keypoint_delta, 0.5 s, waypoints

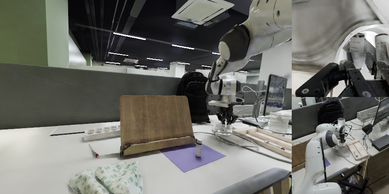R 563 252 774, 4 100 -5, -31 6 95, 29. Camera 305, 0 10 100, 100 -5 0

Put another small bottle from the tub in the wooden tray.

R501510497497500502499500494
